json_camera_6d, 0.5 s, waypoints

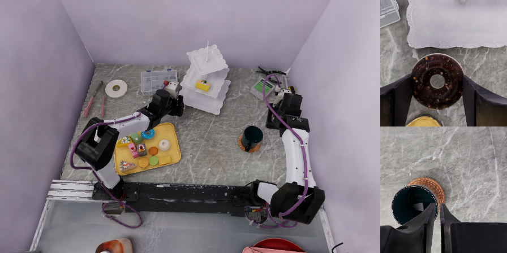R 341 -20 917, 5 -21 98, 100 9 -3, 10. L -61 -103 1033, 43 -44 79, 90 29 -33, 60. Camera 972, 1 -46 -89
{"right": {"position": [0.341, -0.020, 0.917], "rotation": [0.076, -0.975, -0.210, 0.996, 0.085, -0.034], "gripper": 0.010}, "left": {"position": [-0.061, -0.103, 1.033], "rotation": [0.088, -0.852, -0.517, 0.899, 0.292, -0.328], "gripper": 0.060}}

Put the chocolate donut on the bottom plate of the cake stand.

{"right": {"position": [0.341, -0.020, 0.917], "rotation": [0.076, -0.975, -0.210, 0.996, 0.085, -0.034], "gripper": 0.010}, "left": {"position": [-0.060, -0.139, 1.057], "rotation": [0.188, -0.626, -0.757, 0.766, 0.575, -0.286], "gripper": 0.056}}
